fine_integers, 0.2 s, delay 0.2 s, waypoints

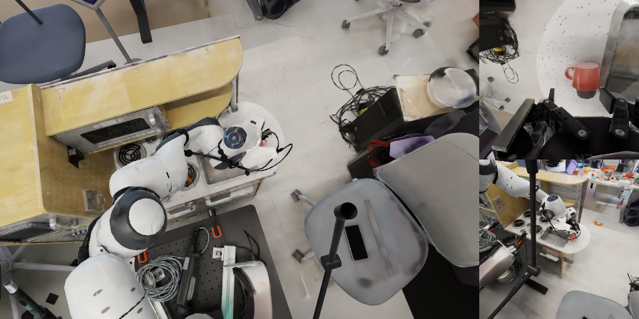R 609 -384 91, 24 -37 -90, -1 93 -38, 72. Camera 254 -196 1070, 28 -8 -96, -27 -96 0
60907,-38389,9077,-760,28537,-5599,7232

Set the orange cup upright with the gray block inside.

61181,-38188,5312,-913,29366,-5846,7174
